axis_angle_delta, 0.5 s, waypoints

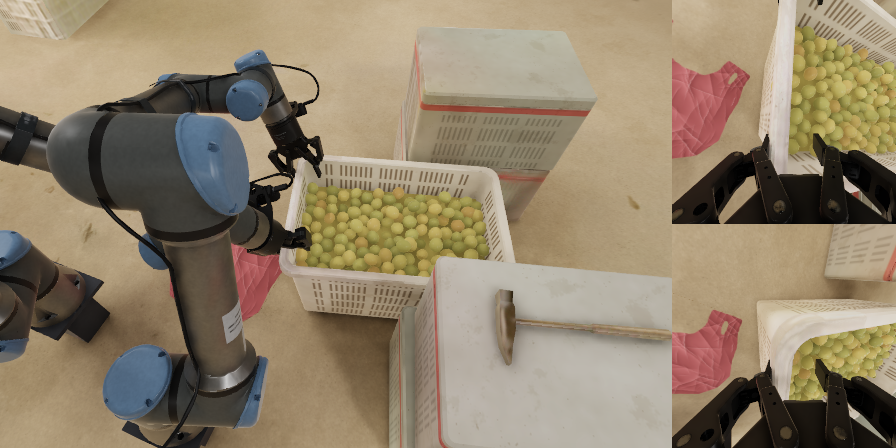R 584 -130 285, -4 -47 -88, 51 -76 39, 57. L 388 -238 288, 46 -13 -88, 52 -76 39, 57. Camera 42 -585 1073, 48 32 -82, 56 -83 0

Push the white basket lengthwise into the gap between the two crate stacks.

right position: 0.5 -0.9 0.4; rotation: -0.61 -0.79 -0.09 0.8; gripper: 5.6
left position: 0.3 -0.7 0.6; rotation: -0.79 -0.60 -0.12 0.9; gripper: 5.6
